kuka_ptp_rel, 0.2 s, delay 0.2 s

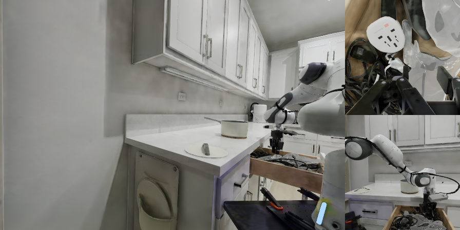R joints -50 42 26 -93 -22 129 -91, 600 -319 -98, -2 2 -100, -96 27 2, 43. Camera -343 581 192, 99 -11 -4, -11 -99 4

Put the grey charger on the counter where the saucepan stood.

PTP_REL {A1 0.08, A2 -0.08, A3 -0.08, A4 -0.10, A5 0.00, A6 0.09, A7 0.19}
GRIP(43.2)
